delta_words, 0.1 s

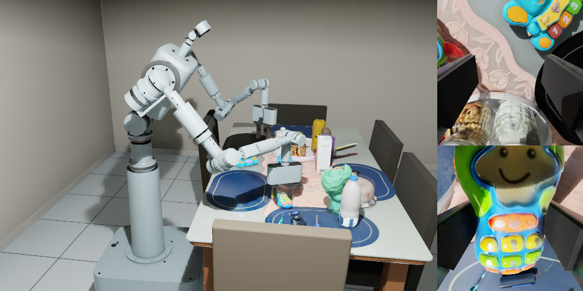R 290 829 1555, 0 100 0, 97 0 23, 62. L 252 701 2057, 1 100 0, -70 0 71, 62. Base. Camera 853, 0 34 94, 100 0 0

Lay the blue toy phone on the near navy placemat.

R left 1 up 16 away 2 ccw 1 close 24 L right 0 B500500500
